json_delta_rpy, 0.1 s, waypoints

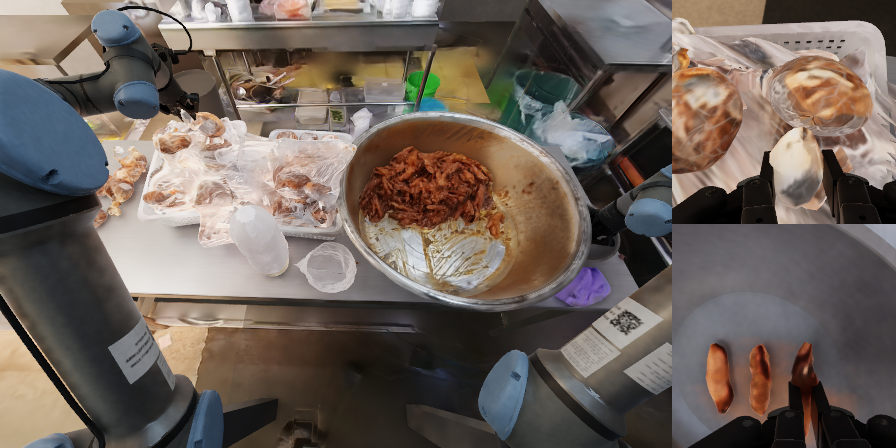R 556 -759 48, 0 0 -100, -100 9 1, 8. L 827 498 290, 36 10 -93, 18 -98 -4, 30. Camera 132 4 825, 51 3 -86, 3 -100 -2

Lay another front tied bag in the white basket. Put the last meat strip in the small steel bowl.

{"right": {"position": {"x": -0.8, "y": 0.0, "z": -10.3}, "rotation": {"roll": 0.0, "pitch": 0.0, "yaw": 0.1}, "grip": 0.00}, "left": {"position": {"x": -30.7, "y": -4.8, "z": -9.5}, "rotation": {"roll": 0.0, "pitch": -0.2, "yaw": 0.0}, "grip": 0.00}}
